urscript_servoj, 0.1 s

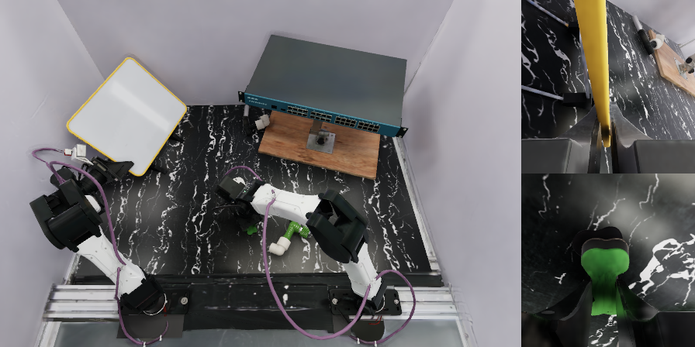R joints 56 120 87 -45 6 25, 235 41 20, 21 12 -97, 51 -86 0, 22. L joints 40 118 52 56 68 -36, 417 447 99, 89 -46 -7, -28 -65 71, 4. Camera -119 4 953, 50 0 -86, 0 -100 1
servoj([0.9840, 2.1020, 1.5207, -0.7837, 0.0987, 0.4437]) # right
rq_move(192) # right
servoj([0.7029, 2.0527, 0.9050, 0.9822, 1.1856, -0.6222]) # left
rq_move(243) # left

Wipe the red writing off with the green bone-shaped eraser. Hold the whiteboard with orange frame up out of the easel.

servoj([0.9827, 2.0961, 1.5204, -0.7896, 0.0984, 0.4424]) # right
rq_move(90) # right
servoj([0.6978, 2.0249, 0.8368, 1.0587, 1.1506, -0.6414]) # left
rq_move(255) # left
